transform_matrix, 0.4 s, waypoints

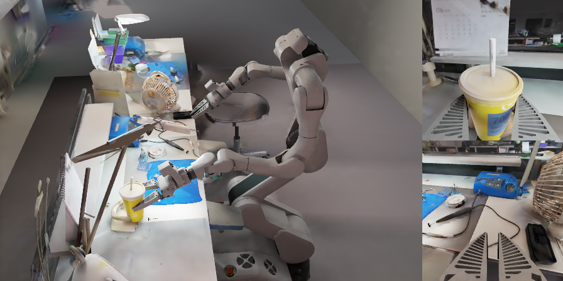R 410 -373 83, 79 15 -59, 18 -98 0, 21. L 695 289 99, 93 15 -34, 16 -99 -1, 99. Camera 516 1569 1246, -8 -82 -56, -99 10 0
right matrix: 0.582 0.182 0.793 0.410 0.104 -0.983 0.150 -0.373 0.807 -0.005 -0.591 0.083; gripper: 0.021
left matrix: 0.341 0.160 0.926 0.695 0.051 -0.987 0.152 0.289 0.939 -0.005 -0.345 0.099; gripper: 0.099

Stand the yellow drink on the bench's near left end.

right matrix: 0.544 0.375 0.751 0.431 0.220 -0.927 0.304 -0.305 0.810 0.000 -0.586 0.078
left matrix: 0.335 0.163 0.928 0.680 0.053 -0.987 0.154 0.317 0.941 -0.003 -0.339 0.142; gripper: 0.092
